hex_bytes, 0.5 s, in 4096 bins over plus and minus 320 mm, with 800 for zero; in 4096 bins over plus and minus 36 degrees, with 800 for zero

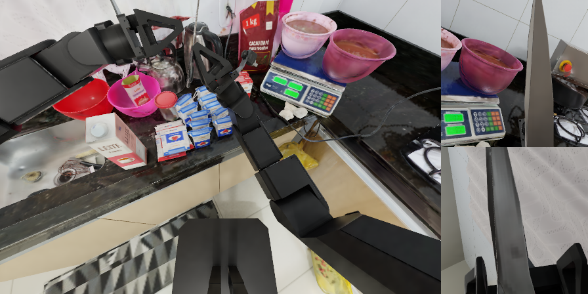R -50 176 346, -62 -73 29, -28 55 79, 26. L -92 143 364, 93 -8 36, 29 -42 -86, 60. Base. Camera 503, 0 87 50, 100 0 0

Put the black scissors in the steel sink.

800800800800800800FFF8018519507A57E97D2CC08008007F8
